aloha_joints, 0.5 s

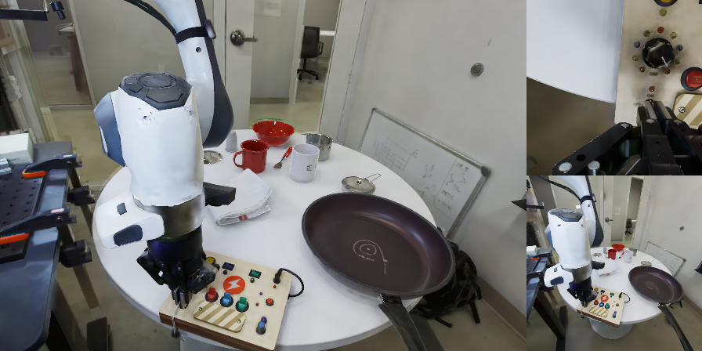R joints -12 41 -15 -134 58 169 48, 361 -271 51, 1 -1 -100, 78 -63 1, 5. Camera 322 -597 474, 40 76 -51, 90 -42 7
[-0.218, 0.718, -0.254, -2.331, 1.015, 2.951, 0.831, 0.05]

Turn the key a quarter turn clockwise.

[-0.218, 0.718, -0.254, -2.330, 1.022, 2.951, 0.824, 0.28]
